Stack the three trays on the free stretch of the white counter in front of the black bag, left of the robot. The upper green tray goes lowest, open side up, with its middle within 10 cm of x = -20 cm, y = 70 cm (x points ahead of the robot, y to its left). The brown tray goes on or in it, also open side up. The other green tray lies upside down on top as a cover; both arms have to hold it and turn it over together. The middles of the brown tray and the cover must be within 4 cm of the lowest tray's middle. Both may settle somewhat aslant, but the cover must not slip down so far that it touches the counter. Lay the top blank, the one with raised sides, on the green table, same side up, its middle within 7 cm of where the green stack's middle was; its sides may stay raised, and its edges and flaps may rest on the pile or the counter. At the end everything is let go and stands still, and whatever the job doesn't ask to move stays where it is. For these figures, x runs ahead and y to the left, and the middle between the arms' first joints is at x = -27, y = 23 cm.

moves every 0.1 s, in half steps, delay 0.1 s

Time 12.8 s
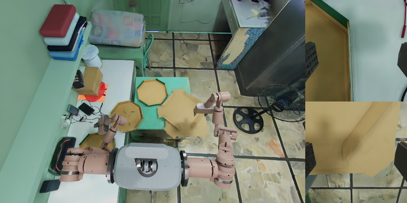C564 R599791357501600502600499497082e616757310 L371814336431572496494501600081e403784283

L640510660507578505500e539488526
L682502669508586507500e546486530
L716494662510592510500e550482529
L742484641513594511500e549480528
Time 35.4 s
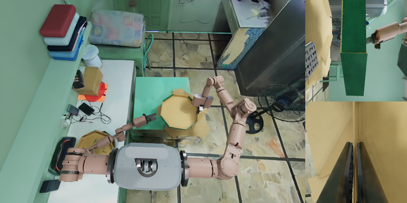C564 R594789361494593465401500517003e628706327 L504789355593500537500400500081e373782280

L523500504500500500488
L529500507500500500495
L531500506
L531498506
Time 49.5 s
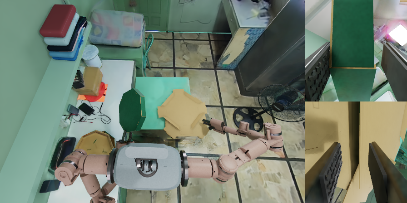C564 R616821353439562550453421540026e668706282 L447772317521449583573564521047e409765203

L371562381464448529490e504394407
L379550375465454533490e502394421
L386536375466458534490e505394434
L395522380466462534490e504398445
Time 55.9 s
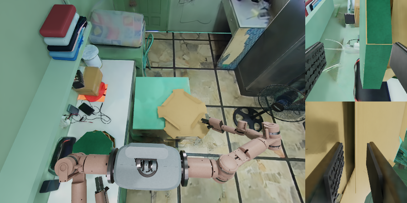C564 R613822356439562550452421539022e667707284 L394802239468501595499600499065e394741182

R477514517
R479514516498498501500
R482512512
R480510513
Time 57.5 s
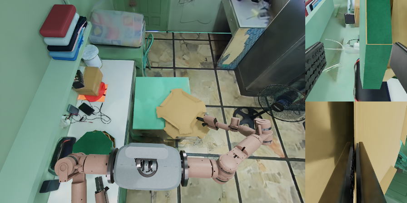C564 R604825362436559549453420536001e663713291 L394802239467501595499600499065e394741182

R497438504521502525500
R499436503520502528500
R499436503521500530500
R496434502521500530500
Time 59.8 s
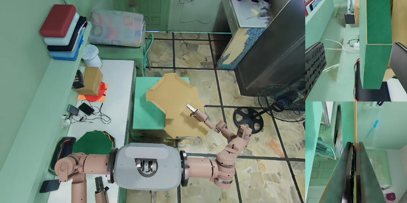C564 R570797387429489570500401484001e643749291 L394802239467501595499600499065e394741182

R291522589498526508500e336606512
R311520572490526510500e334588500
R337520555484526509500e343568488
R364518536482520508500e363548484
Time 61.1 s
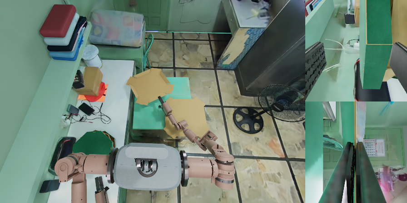C564 R512806409452497588501400497001e593775290 L394802239467501595499600499065e394741182

R503524496479500491500
R503524496478500489500
R503528496475500488500
R503524496479500491500
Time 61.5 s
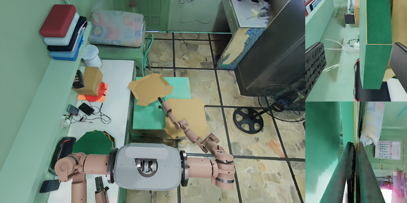C564 R512811409453515587492401512001e595777287 L394802239467501595499600499065e394741182

R503524496479500491500
R503530496475500488500
R500526496479502491500
R501524497479502491500
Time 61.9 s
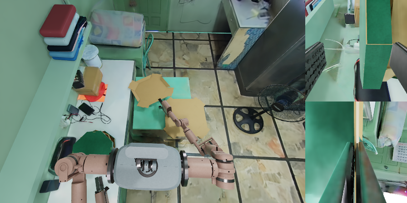C564 R514817409455532583484405528001e590780282 L394802239467501595499600499065e394741182

R500528496476500490500
R499522498479500491500
R499522498478500489500
R499524498477500487500
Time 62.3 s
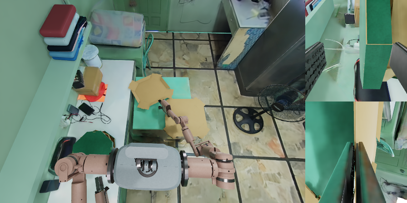C564 R514824407458549577477413543001e581780281 L394802239467501595499600499065e394741182

R499520498481500490500
R500520500481500490500
R502524499477500487500
R500520500480500488500
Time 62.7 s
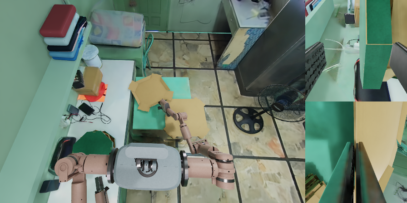C564 R514829406463564567470423556001e574777286 L394802239467501595499600499065e394741182

R497520499480500488500
R499524498477500487500
R500518500481500490500e493468549
R498510501487500493500e502476540
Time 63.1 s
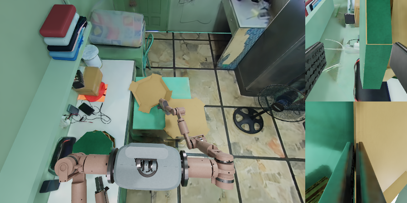C564 R514835405469576556465435568001e569772294 L394802239467501595499600499065e394741182

R501510502491498491500
R501506502495498496518
R500500500497500499518
R500500500500500500508
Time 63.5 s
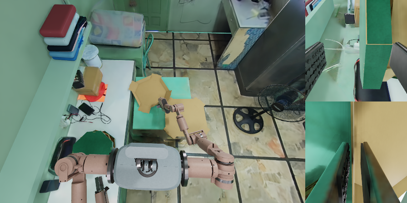C564 R513835406471580552462440571014e568769300 L394802239467501595499600499065e394741182

hold
hold
hold
R507480487
R513462474
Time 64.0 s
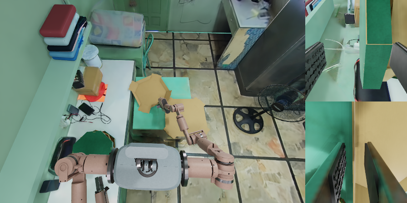C564 R514834406471580552462441571018e569769299 L394802239467501595499600499065e394741182

R524438460500500500522
R531420444500500500522e545522478
R520450466500500500508e534512488
R509488491
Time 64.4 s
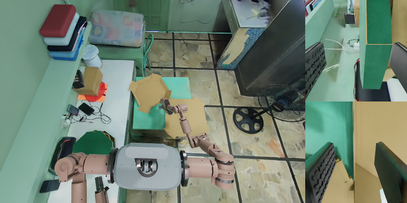C564 R518822398471580552463441571040e574773295 L394802239467501595499600499065e394741182

hold
hold
hold
hold
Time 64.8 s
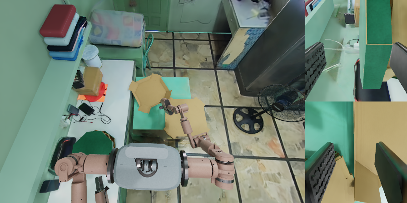C564 R519821397471580552462441571040e575773295 L394802239467501595499600499065e394741182

hold
hold
hold
hold
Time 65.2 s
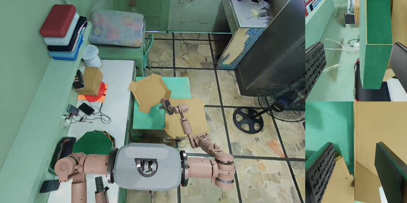C564 R519821397471580552462441571040e575773295 L394802239467501595499600499065e394741182

hold
hold
hold
hold
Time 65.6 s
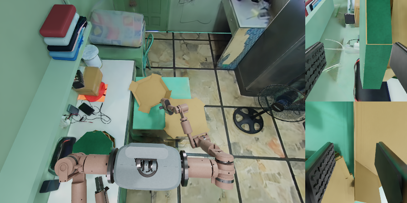C564 R519821397471580552462441571040e575773295 L394802239467501595499600499065e394741182

done
